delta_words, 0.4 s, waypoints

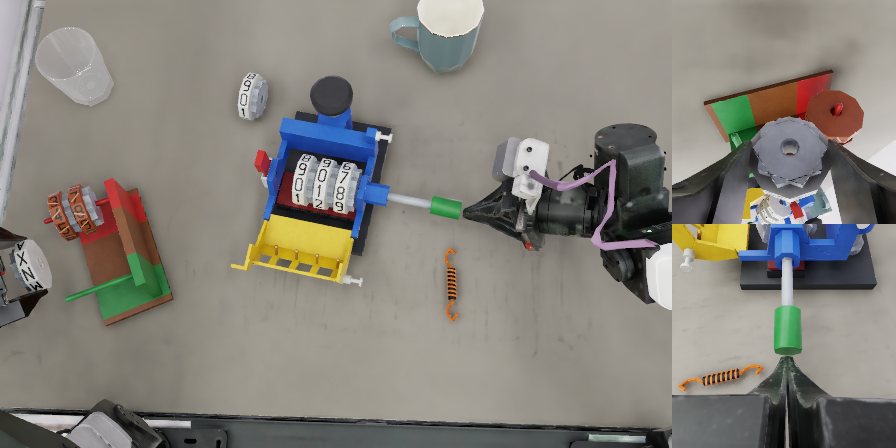R 105 805 274, -91 34 24, 25 -1 97, 0. L -431 778 206, -4 95 32, -35 -31 88, 62. Camera 891, -7 95 31, 100 7 0

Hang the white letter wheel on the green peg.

R right 0 L right 13 down 44 near 41 tipnear 1 close 11
